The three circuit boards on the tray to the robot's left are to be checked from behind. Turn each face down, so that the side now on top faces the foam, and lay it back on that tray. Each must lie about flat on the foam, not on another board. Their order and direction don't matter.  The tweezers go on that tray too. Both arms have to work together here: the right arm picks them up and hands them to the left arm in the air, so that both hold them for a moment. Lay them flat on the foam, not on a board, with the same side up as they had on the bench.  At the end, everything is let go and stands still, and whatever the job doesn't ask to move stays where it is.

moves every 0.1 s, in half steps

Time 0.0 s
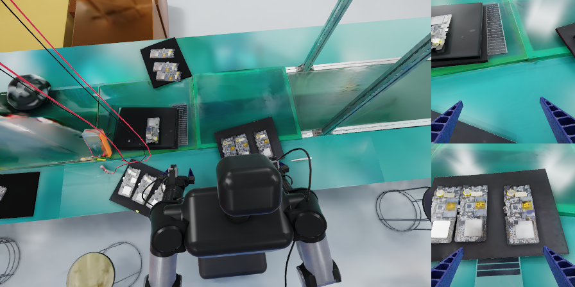C572 R560796316479558579597501525104e589733201 L451797307502557582600500498103e451736187

R530506506489510498466 L514500505500508500460
R560510512477518495466 L530500509500516500460
R542500514487512496479 L521502506500512500460
R540500515490516496500 L523502508500512500470
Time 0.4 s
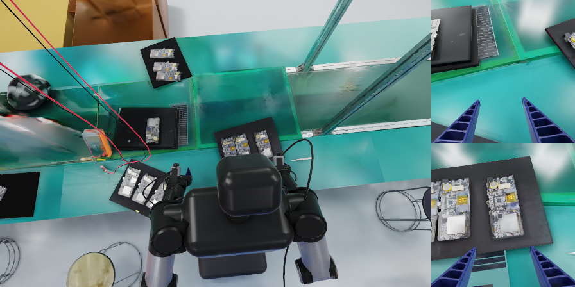C572 R568798317488568573599501515071e589738205 L455796309509557582599500490052e446737189

R556510510480528498500e503538538 L532502510500518500482
R562504519480534498500e509546552 L539500511500522500494
R559502519483532498500 L539502511500522500500
R553502516486532501500 L540502512500520500500
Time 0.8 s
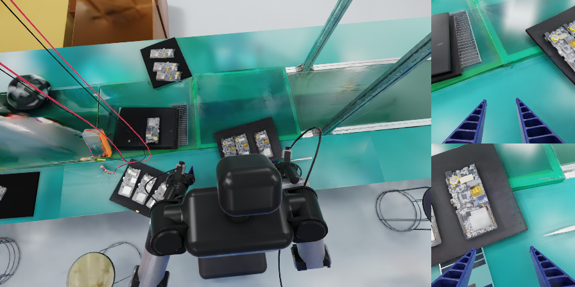C572 R581800320505578563600501491071e589747215 L463796311521556580597500475041e437738193

R554504515485534502500e517538564 L537502513500520500500
R552508515485536502500e528532570 L539500511501522499500e450508533
R553506516486534501500 L537502513500522500500
R549506512487534505500 L537500513500522500500
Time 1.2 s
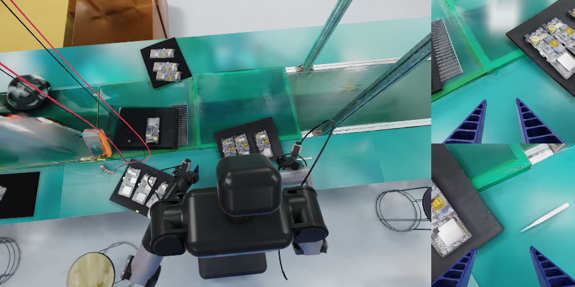C572 R592802321518585550594500466071e591753228 L471796314533556576592499461041e429740200

R547504514489536506500 L539500511500520500500
R546506512489538506500e524512566 L537502510501520501500
R546506512489538506500e531506564 L539502511500522500500
R550506511489536503500 L537502513500522500500
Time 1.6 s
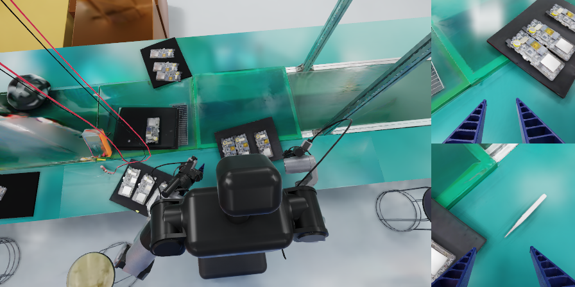C572 R601803323526589537581500441071e594756240 L479796316544555571585499447041e421742209

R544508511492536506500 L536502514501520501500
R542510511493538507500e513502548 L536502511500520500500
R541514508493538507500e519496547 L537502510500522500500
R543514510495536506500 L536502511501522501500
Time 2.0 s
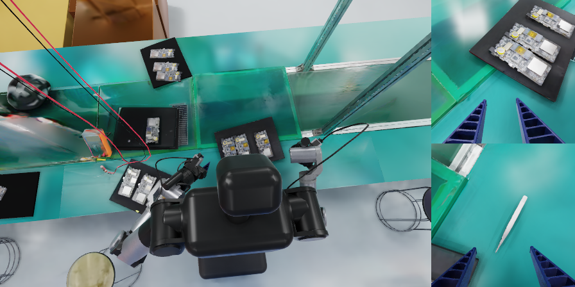C572 R610805325530592524562501421071e595757250 L487796318555555563576499435041e415743219

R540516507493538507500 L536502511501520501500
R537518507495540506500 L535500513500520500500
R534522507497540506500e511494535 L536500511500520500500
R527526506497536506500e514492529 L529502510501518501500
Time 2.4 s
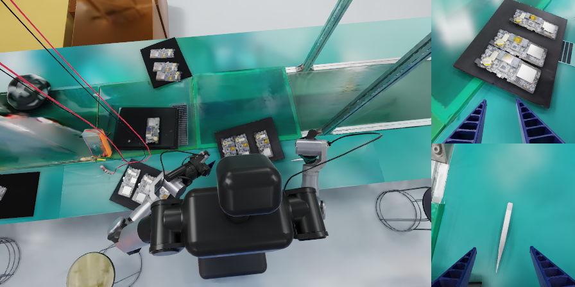C572 R617810326531594513536500407071e595757258 L494796321563554555566500425041e411744231

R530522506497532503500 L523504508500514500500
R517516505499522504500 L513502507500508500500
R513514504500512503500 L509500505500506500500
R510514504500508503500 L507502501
